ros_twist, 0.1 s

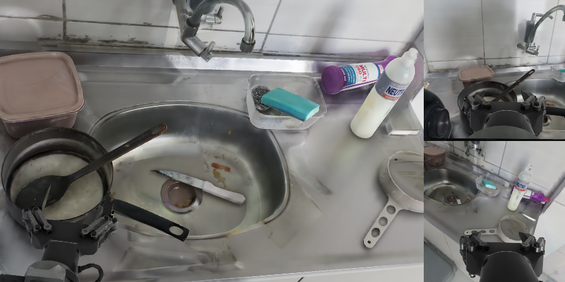R 320 -492 322, 70 27 -66, 50 -84 19, 89. L 412 202 263, 94 -17 -29, -18 -98 1, 89. Camera -2 203 976, 56 -26 -78, -15 -97 21

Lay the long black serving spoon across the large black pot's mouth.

right_twist: {linear: {x: 0.149, y: 0.024, z: 0.098}, angular: {x: -0.51, y: 0.07, z: 0.54}}
right_gripper: {position: 0.089}
left_twist: {linear: {x: 0.000, y: 0.000, z: 0.000}, angular: {x: 0.00, y: 0.00, z: 0.00}}
left_gripper: {position: 0.089}
